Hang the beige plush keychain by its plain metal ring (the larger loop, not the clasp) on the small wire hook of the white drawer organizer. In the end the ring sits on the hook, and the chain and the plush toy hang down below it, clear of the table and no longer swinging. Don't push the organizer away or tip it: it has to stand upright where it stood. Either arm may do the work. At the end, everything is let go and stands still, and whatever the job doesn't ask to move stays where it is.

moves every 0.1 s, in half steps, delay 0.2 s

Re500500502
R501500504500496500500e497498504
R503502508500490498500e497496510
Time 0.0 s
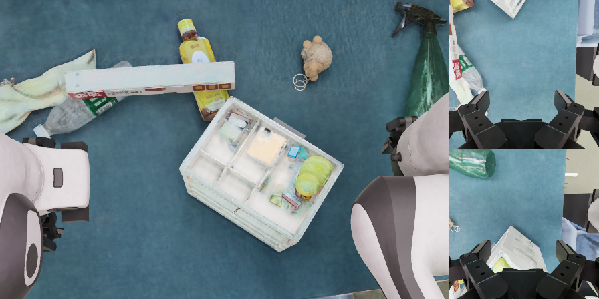C577 R564708284500600498510498401085e576623168 L443705278501600504506504400085e451624157

R504502513501486496500e494492515
R504504517499482494500e491490521
R505504519499480494500e488488525
R507504523499476494500e487488530
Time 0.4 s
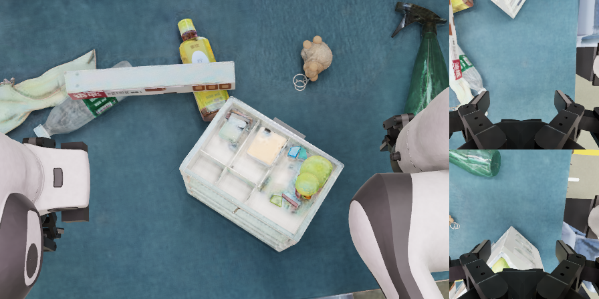C577 R564709286501600498518498402085e576622170 L443705278501600504506504400085e451624157

R508506527497470493500e487486532
R506508529497466493500e486486538
R505510533497464493500e486486542
R505510535497462492500e486488542
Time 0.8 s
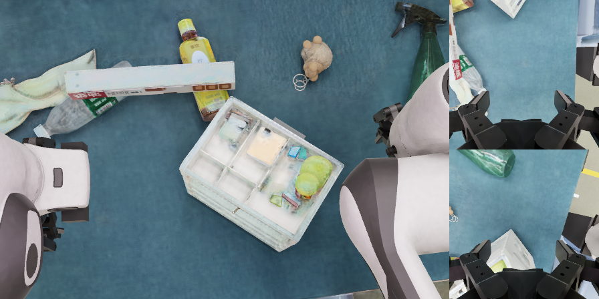C577 R565710290506600497538495408085e574620175 L443705278501600504506504400085e451624157

R503510537495458491500e485488546
R500514540493454493500e486488553
R502518541491452495500e488488555
R502520543491452495500e488490555
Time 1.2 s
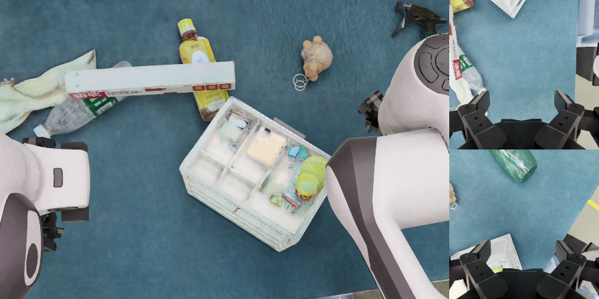C577 R565713298513599497568489427085e571617186 L443705278501600504506504400085e451624157

R500520544491448495500e490492555
R495522546491446495500e492494557
R493526546491444495500e494496558
R491530547488444496500e495498562
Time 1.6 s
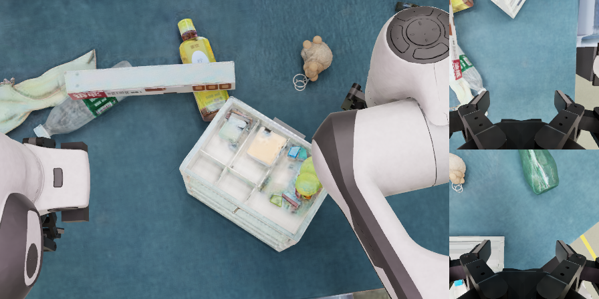C577 R565717307518598496590482460085e569615198 L443705278501600504506504400085e451624157

R491532547488442498500e497500562
R489532547488442500500e499504564
R487534547488440500500e501506563
R483536544486440500500e503508563
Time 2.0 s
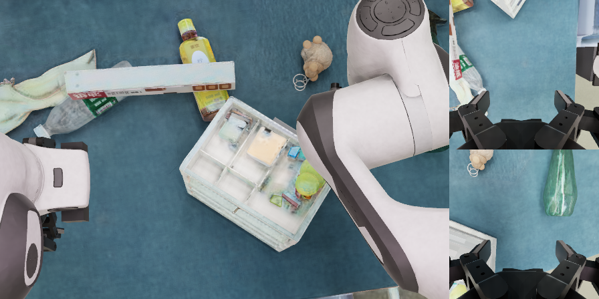C577 R563723315521598496598479499085e568615209 L443705278501600504506504400085e451624157

R481538546488440502500e505510565
R479540545487440504500e505512563
R478540541489442504500e507514560
R478540541489442504500e509518560
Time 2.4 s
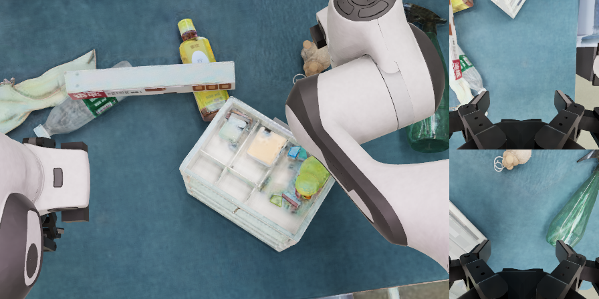C577 R558732325521598497585483550085e569617223 L443705278501600504506504400085e451624157

R476540541489442506500e514518559
R476540539489444506500e516522557
R472538536491446509500e516522555
R473536534493448509500e517522549
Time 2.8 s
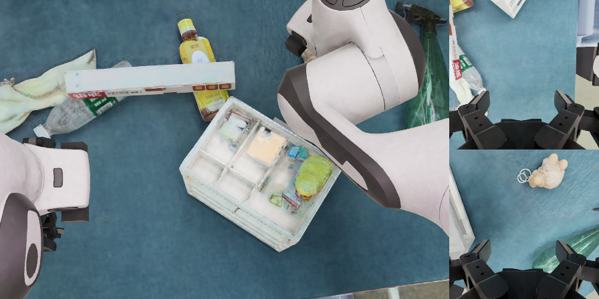C577 R554739332519598497560491580085e571620233 L443705278501600504506504400085e451624157

R475534533493450509500e517524547
R473534530495452507500e516524545
R472532528495454509500e516524541
R476528527497456510500e517524537
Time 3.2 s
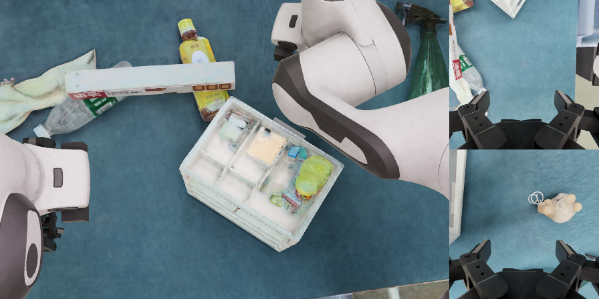C577 R547748340513599498520500598085e574626244 L443705278501600504506504400085e451624157

R478526527497460508500e519524535
R478524525499464508500e517524533
R477522521499466508500e516522529
R481520519499470508500e515520524
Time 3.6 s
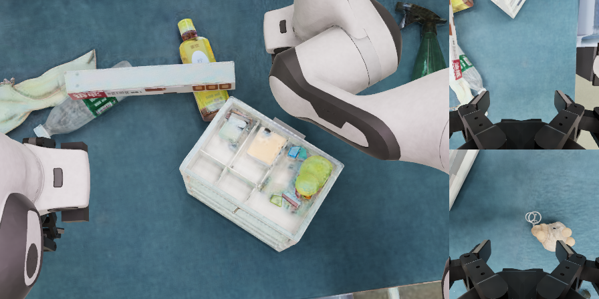C577 R543753344508600498493502600085e577630251 L443705278501600504506504400085e451624157

R486516516499474506500e513518520
R486514516501476506500e512516518
R488510512501480506500e510512514
R491510509501486504500e508512511
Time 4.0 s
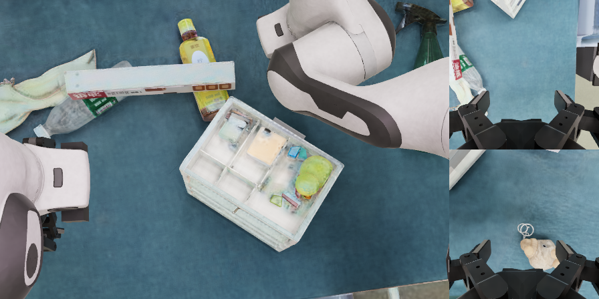C577 R538757348502600499469501595085e580634256 L443705278501600504506504400085e451624157

R493506507500490502500e507510509
R495504505500494502500e505506507
Re504504503
hold
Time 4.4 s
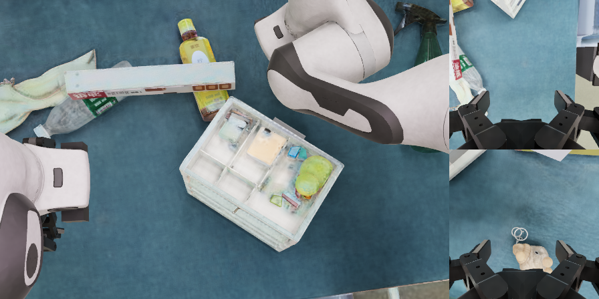C577 R537759349500600500462500592085e581635257 L443705278501600504506504400085e451624157

hold
hold
hold
hold
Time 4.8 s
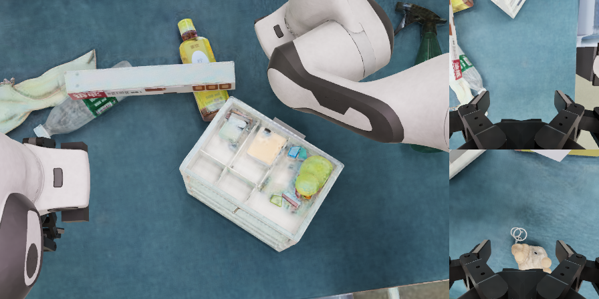C577 R537759350500600500461500592085e581636258 L443705278501600504506504400085e451624157

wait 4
R502516498500506500474
R505530495500510500474
R507548495502510498460
R508550499502506498468
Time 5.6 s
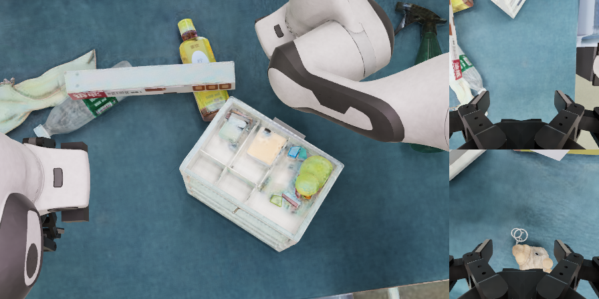C577 R537761349499600499465501594071e582637259 L443705278501600504506504400085e451624157

R504532503502504498478
R505524505502502498487
R505520505
R504526503
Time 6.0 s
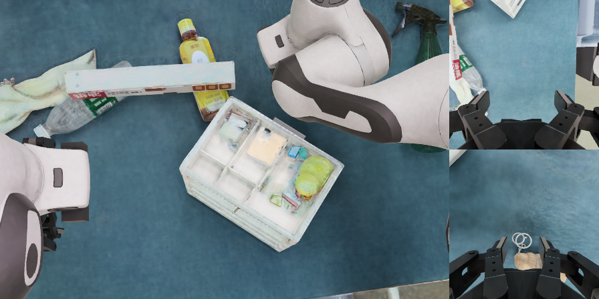C577 R539769349500600500468500595039e582640262 L443705278501600504506504400085e451624157

R503524505
R503510505
R502508502
R502512502
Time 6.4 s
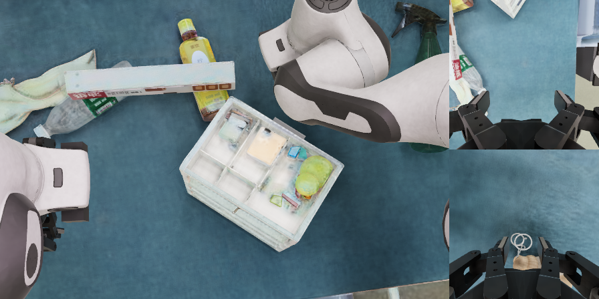C577 R539773349500600499468500595039e582642264 L443705278501600504506504400085e451624157

R504516503
R502518502
R502512502
R502506502
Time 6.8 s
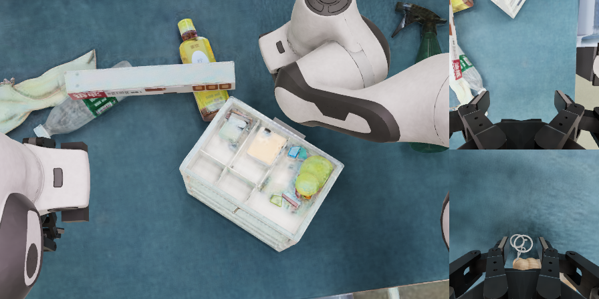C577 R539776349500600499468500595039e582643265 L443705278501600504506504400085e451624157

hold
hold
hold
hold
hold
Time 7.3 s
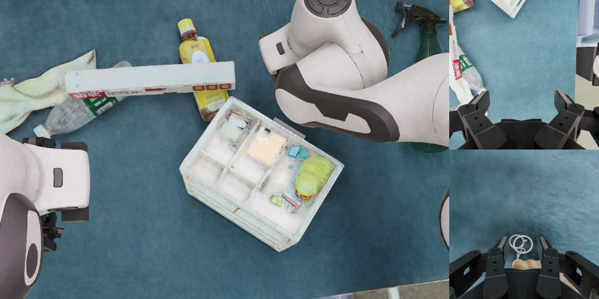C577 R540777349500600500468500595039e582644265 L443705278501600504506504400085e451624157

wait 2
R500502500
R502506500
R502508500
R500508500
R500506500
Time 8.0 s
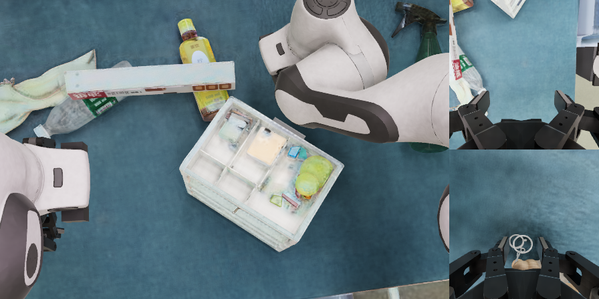C577 R540777349501600500468500595039e582644265 L443705278501600504506504400085e451624157

R500504502
R500506502
R500506502
R498506502
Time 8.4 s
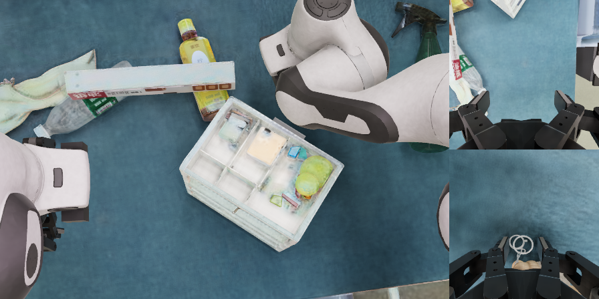C577 R540778349501600500468500595039e582644266 L443705278501600504506504400085e451624157

R500504502
R500504502
R500506502
R500506502
R500508502
R500500500
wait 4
R500500500500500500461
R500500500500500500461
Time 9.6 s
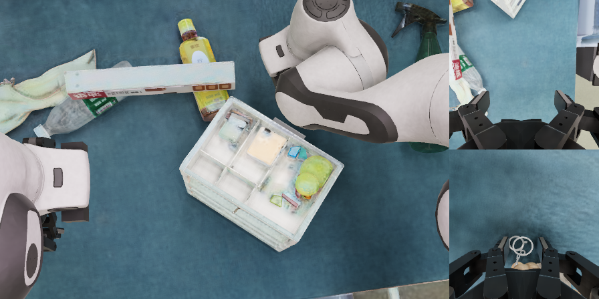C577 R540779349501600500468500595039e582645266 L443705278501600504506504400085e451624157

R500502498500500500466
R500504498500500500474
R500504498500500500474
R500502498500500500474
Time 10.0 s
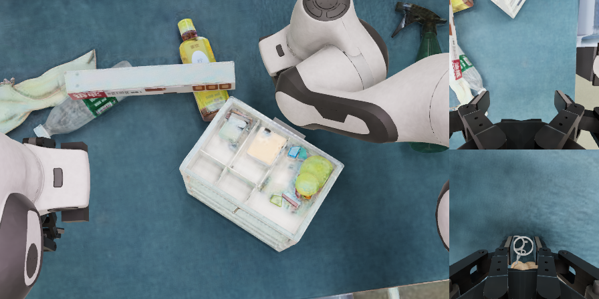C577 R540778349501600500468500595026e582644266 L443705278501600504506504400085e451624157

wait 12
R499486494
R496470487
R494450485
R494442485
R491442491498506500490
R491442495498510502490
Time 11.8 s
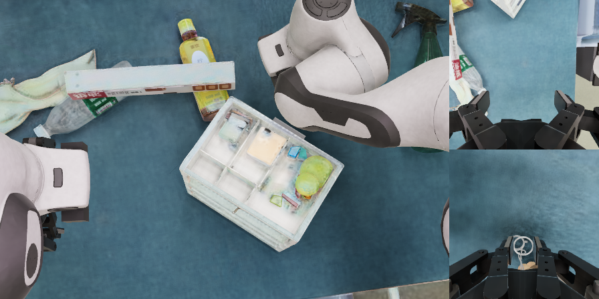C577 R539772347501600501468500595026e582640262 L443705278501600504506504400085e451624157

R487432504500514502490
R489424508500516500490
R485422508500522500490
R479424505500528500490
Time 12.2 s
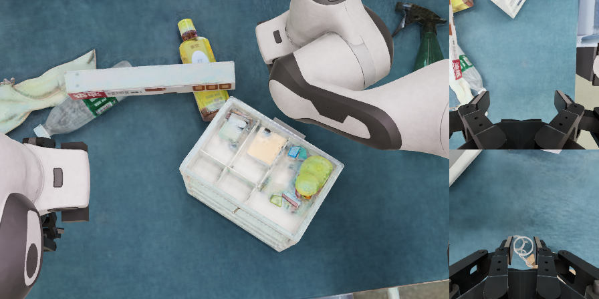C577 R537760347500600501476500597026e580634256 L443705278501600504506504400085e451624157

R478432499500534500490
R479436495498536500490
R479442495498536502490
R479446495500536500490
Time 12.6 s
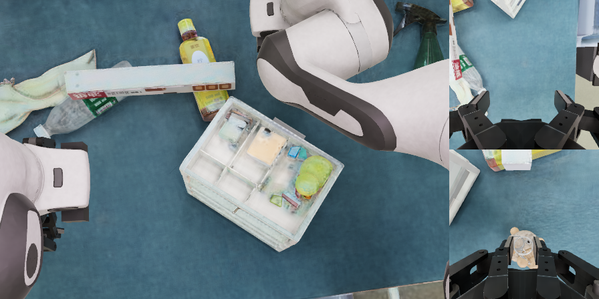C577 R533745348501600501499499600026e577629250 L443705278501600504506504400085e451624157

R479450491500536500490
R477452489500536500490
R479452491500536500490
R481454493500536500490
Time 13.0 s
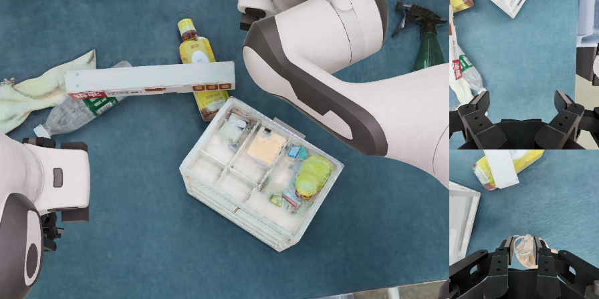C577 R529734347500600500527500596026e574626245 L443705278501600504506504400085e451624157

R477456491500536500490
R479454491500536500490
R479452489500536500490
R479452489500536502490
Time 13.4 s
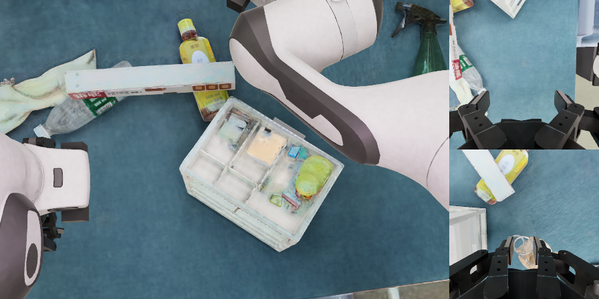C577 R525725345501600500553499585026e571624241 L443705278501600504506504400085e451624157

R479454491500536500490
R479454491500536500490
R477454491500536500490
R479452489500536502490
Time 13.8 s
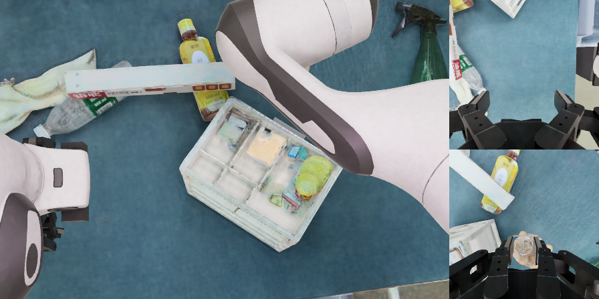C577 R521715343501600500576499564026e569622237 L443705278501600504506504400085e451624157

R479454489498536500490
R479454491498536500490
R477454491500536500490
R479452491500536500490
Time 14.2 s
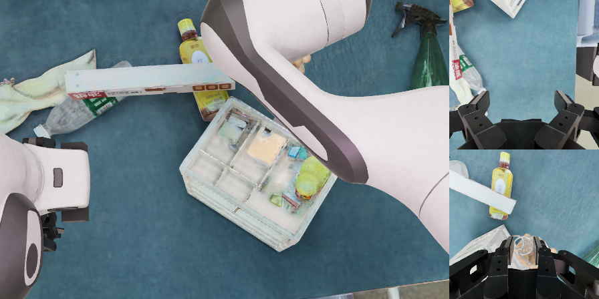C577 R517706341501600500591499541026e567621234 L443705278501600504506504400085e451624157

R480452487500536500490
R477452489500536502490
R476456484500536502490
R477456480500536500490
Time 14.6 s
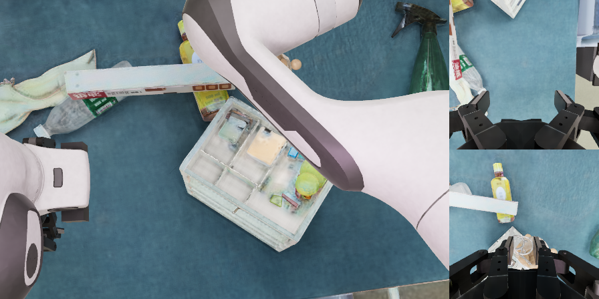C577 R513698340501600500599499517026e566620233 L443705278501600504506504400085e451624157

R472458470502536500490
R469460461502536502490
R469470447504532503490
R469478439506528503490
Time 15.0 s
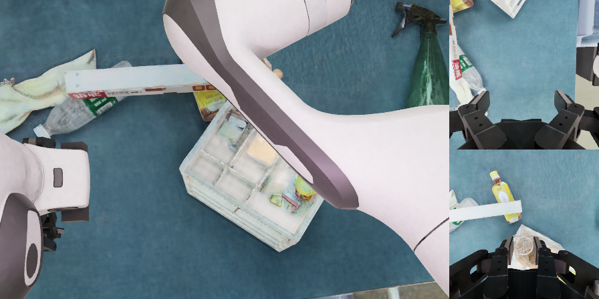C577 R507688335500600501599500485026e564619227 L443705278501600504506504400085e451624157

R475486448506520501490
R475492448504516501490
R474498444504516503490
R471498433506516503490
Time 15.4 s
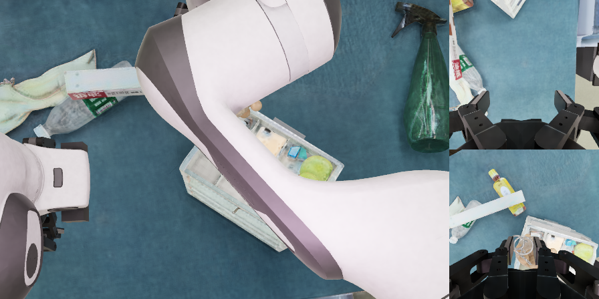C577 R503685325500600504595501470026e562617217 L443705278501600504506504400085e451624157

R481496453506510501490
R480496455506510503490
R479502450505514505490
R474500429508514501490
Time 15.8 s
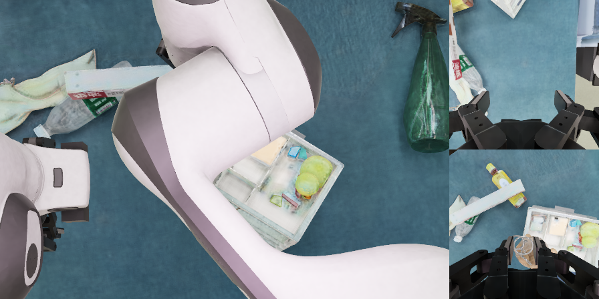C577 R498685314500600508592503461026e561616205 L443705278501600504506504400085e451624157

R479496448506508501490
R480498457504510503490
R480500455504514503490
R472498431506514501490
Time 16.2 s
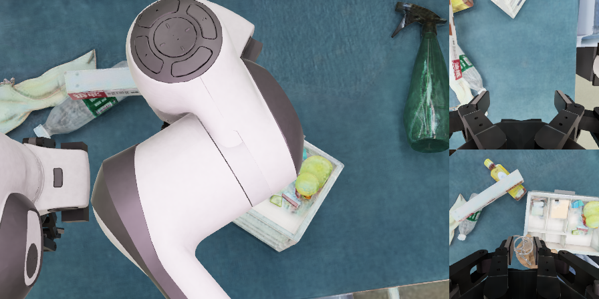C577 R494685302500599512588506453026e560616193 L443705278501600504506504400085e451624157

R477496448506510501490
R488506456506510501490
R489514454508512501490
R478514428512514502490
